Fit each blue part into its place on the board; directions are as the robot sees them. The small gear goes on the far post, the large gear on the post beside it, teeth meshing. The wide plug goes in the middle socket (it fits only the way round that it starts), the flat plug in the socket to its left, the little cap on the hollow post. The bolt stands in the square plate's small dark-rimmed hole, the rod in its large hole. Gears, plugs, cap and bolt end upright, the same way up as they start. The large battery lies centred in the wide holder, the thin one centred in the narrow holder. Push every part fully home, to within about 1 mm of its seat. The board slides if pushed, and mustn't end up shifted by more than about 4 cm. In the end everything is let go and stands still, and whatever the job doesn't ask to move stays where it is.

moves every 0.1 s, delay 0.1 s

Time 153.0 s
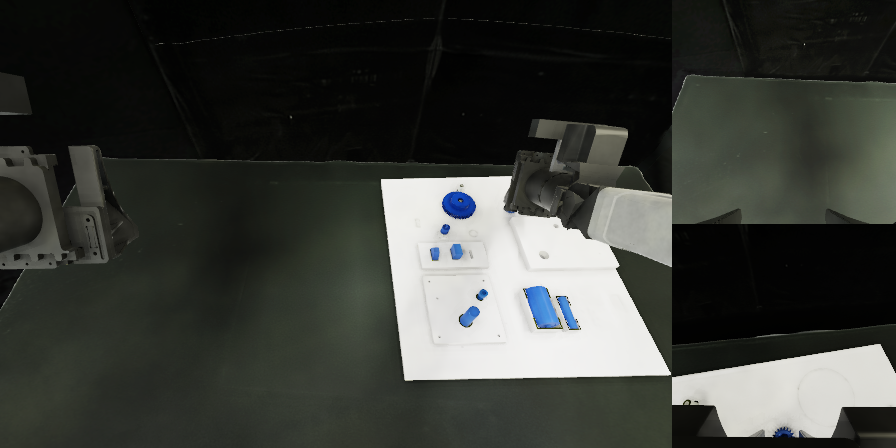C556 R585627348513564576599500483030 L436577301502567575600498499073

R502502502
R502501502
R502500502
R502499502
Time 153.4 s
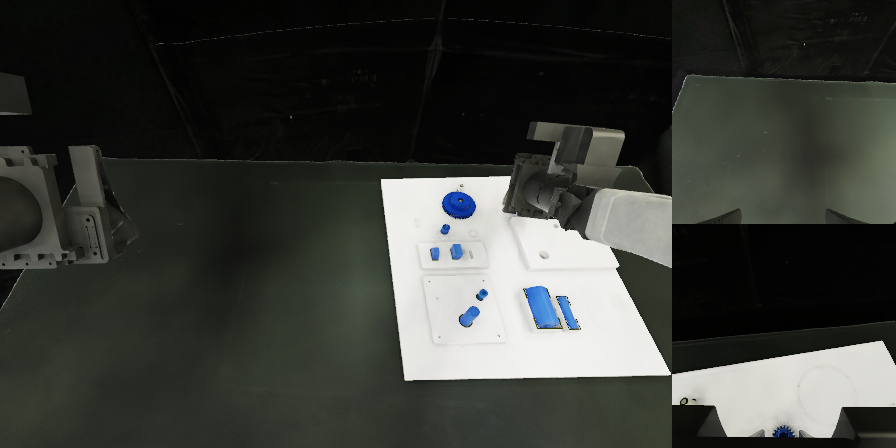C556 R585628348513564576599500483030 L436577301502567575600498499073

R502499502
R502498502
R501498502
R501497502
R501497502
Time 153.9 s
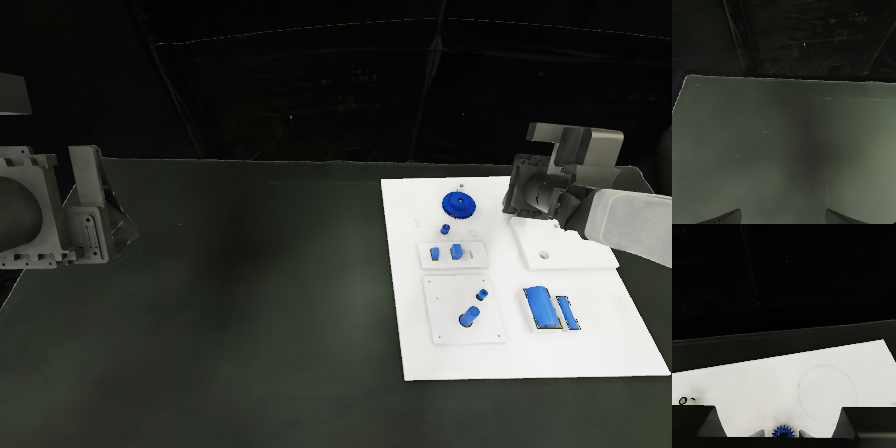C556 R585628348513564575599500483030 L436577301502567575600498499073

R501497502
hold
hold
hold
